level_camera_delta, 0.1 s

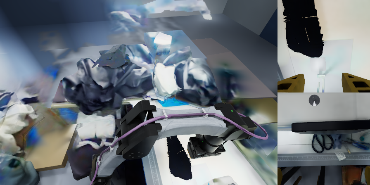R 169 380 -173, 46 88 9, 16 2 -99, 93. L 235 559 198, 0 100 0, 99 0 14, 39. Camera 701, 0 73 68, 100 0 0

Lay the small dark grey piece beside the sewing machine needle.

done
